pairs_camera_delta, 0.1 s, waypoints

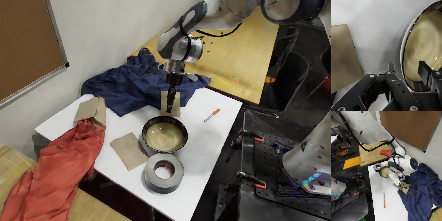R 16 -5 932, -15 96 22, -7 21 -97, 41. Camera 731, 9 -72 -69

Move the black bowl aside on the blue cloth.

position x=-4 y=+24 z=+7 rotation rx=+0.1 ry=-0.1 rz=-0.2 grip=+1
